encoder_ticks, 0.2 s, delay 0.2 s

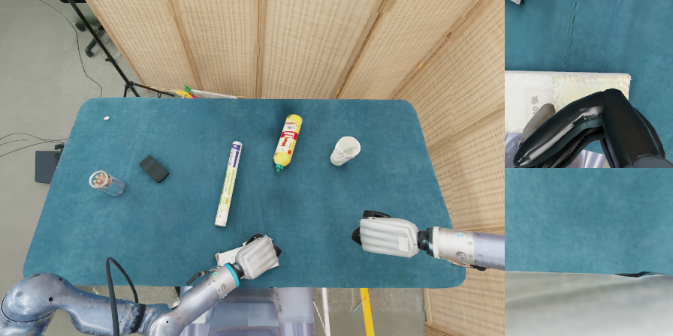R joints 57 -50 -28 -71 -136 75 -5, 339 -324 181, 13 -33 -93, -13 93 -35, 48, tips -24 95 114, -40 134 131, -35 80 77, -48 80 63, -63 76 56. L joints -51 -107 -8 -101 52 47 91, 271 -36 57, 0 0 -100, 35 -94 0, 75, tips 17 85 122, 32 149 133, 34 76 83, 44 79 65, 61 78 58. Camera 265 -16 754, 37 1 -93, 4 -100 0
2697,1484,1730,1243,503,2898,1989,48,-24,95,114,-40,134,131,-35,80,77,-48,80,63,-63,76,56,1471,829,1953,901,2636,2585,3081,75,17,85,122,32,149,133,34,76,83,44,79,65,61,78,58

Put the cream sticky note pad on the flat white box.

2697,1484,1730,1243,503,2898,1989,52,-23,95,113,-40,133,131,-35,80,77,-48,80,63,-63,76,56,1475,795,1965,937,2656,2586,3072,56,17,85,122,32,149,133,34,76,83,44,79,65,61,78,58
